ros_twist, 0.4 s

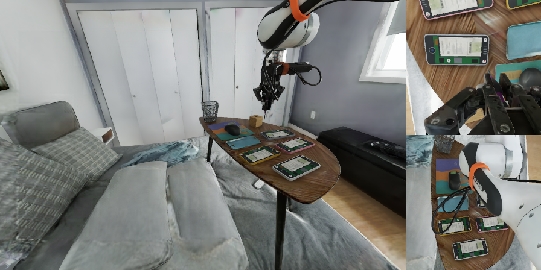R 583 10 137, 1 0 -100, 10 100 0, 18. Camera 38 468 327, 87 -26 -42, -31 -95 -5

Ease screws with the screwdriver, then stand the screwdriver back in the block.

twist: {linear: {x: 0.070, y: -0.026, z: 0.001}, angular: {x: 0.03, y: 0.02, z: -1.58}}
gripper: {position: 0.000}
